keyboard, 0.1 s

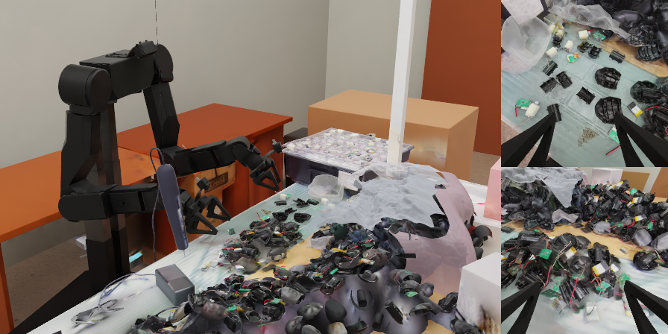R -86 719 1497, 88 35 -33, -34 -3 -94, 99. L 85 703 1765, 70 71 -9, -11 -2 -99, 71. Camera 804, 0 34 94, 100 0 0

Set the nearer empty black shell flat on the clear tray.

L> a1 r1 s7
